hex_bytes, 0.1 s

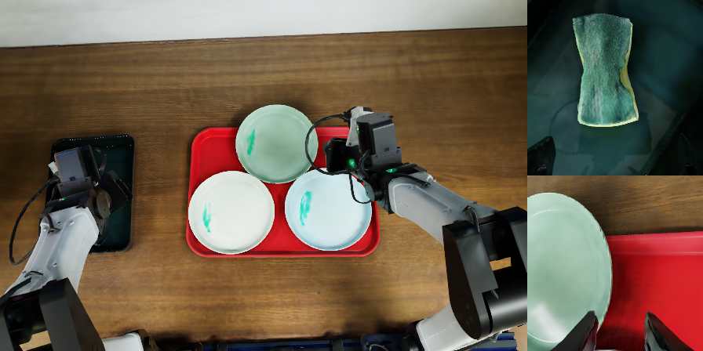R 134 838 390, -32 73 60, 94 34 8, 29. L -346 838 279, -29 88 37, 78 -1 63, 74. Camera 916, -1 93 37, 100 2 0

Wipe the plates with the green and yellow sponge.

7F57FF7FF8067F5802B2C80080080080780781033B
